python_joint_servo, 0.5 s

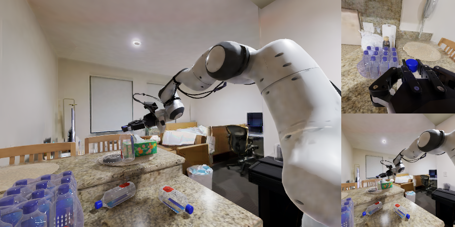R joints -15 21 1 -96 77 99 58, 700 78 339, 26 93 -27, 96 -24 11, 29. Camera 32 397 400, 72 -70 2, -70 -72 -2
arm.servo_j([-0.257, 0.367, 0.012, -1.673, 1.344, 1.726, 1.014])
arm.gripper.move(0.029)

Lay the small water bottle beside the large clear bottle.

arm.servo_j([-0.254, 0.043, -0.006, -1.981, 0.874, 1.672, 0.538])
arm.gripper.move(0.000)
